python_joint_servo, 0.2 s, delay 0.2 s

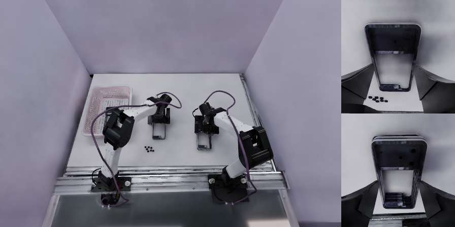R joints 20 90 55 -42 6 24, 265 -212 44, 26 -2 -97, -8 -100 0, 80. L joints -36 122 91 -47 -9 -35, 343 57 18, 25 0 -97, -1 -100 -1, 80. Camera -158 5 961, 52 -2 -85, -3 -100 1
right.servo_j([0.346, 1.567, 0.959, -0.727, 0.109, 0.416])
right.gripper.move(0.080)
left.servo_j([-0.634, 2.132, 1.592, -0.828, -0.150, -0.609])
left.gripper.move(0.080)

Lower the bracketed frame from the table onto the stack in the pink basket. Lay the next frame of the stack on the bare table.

right.servo_j([0.383, 1.560, 1.093, -0.863, 0.118, 0.453])
right.gripper.move(0.066)
left.servo_j([-0.542, 2.003, 1.785, -1.133, -0.131, -0.521])
left.gripper.move(0.066)
